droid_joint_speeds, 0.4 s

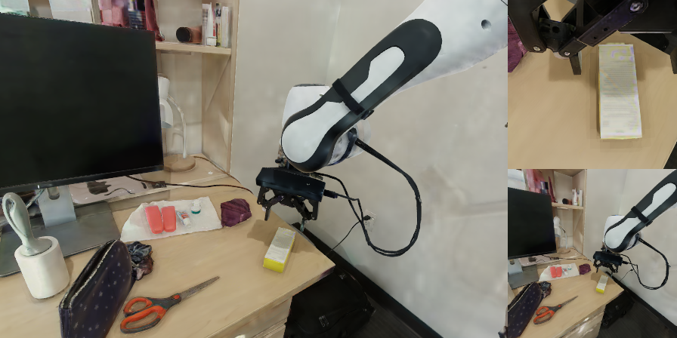R joints -3 27 -2 -117 2 145 61, 596 -53 97, 0 1 -100, -92 -39 0, 83. Camera 307 412 500, 60 -68 -43, -72 -69 9

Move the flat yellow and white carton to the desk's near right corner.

[0.00, -0.01, 0.00, 0.00, 0.00, -0.01, 0.00, 0.00]
